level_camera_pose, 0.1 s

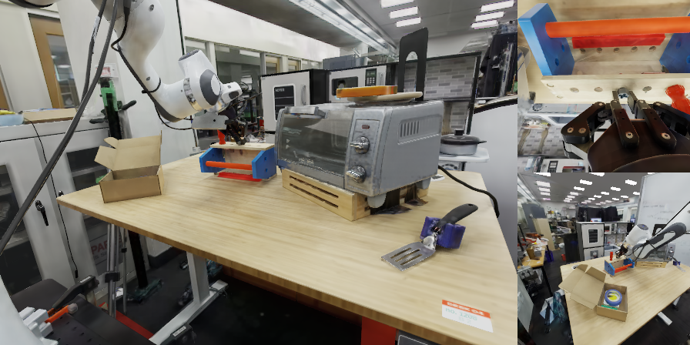R -80 165 990, 32 82 48, -83 0 55, 18. Camera 299, -2 28 96, 100 7 0
R480541498532582548417500555018

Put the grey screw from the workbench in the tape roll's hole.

R480538497532582547417500556000
